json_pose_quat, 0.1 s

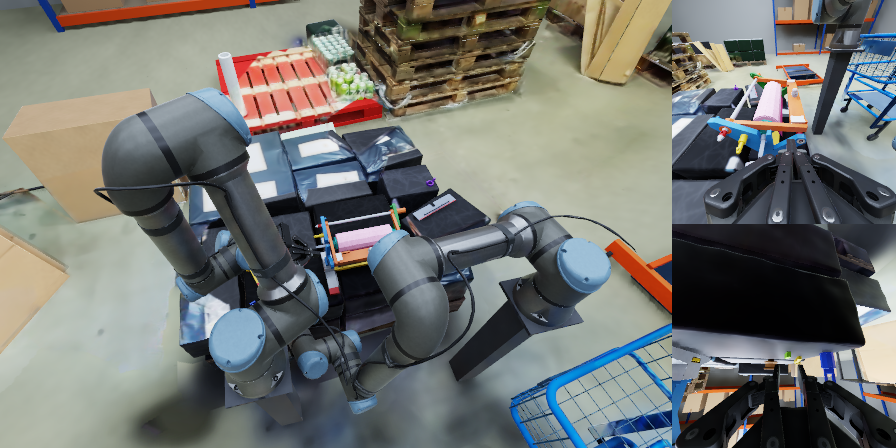R 247 338 33, 83 26 -49, -31 95 -1, 30. L 332 190 202, 1 -86 -50, -100 0 -1, 0. Camera -264 245 1146, 59 -12 -79, -22 -98 -1
{"right": {"position": [0.247, 0.338, 0.033], "rotation": [0.498, -0.136, 0.853, 0.075], "gripper": 0.030}, "left": {"position": [0.332, 0.190, 0.202], "rotation": [0.350, 0.613, -0.613, 0.354], "gripper": 0.000}}

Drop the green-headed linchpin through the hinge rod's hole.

{"right": {"position": [0.249, 0.338, 0.032], "rotation": [0.498, -0.137, 0.853, 0.075]}}
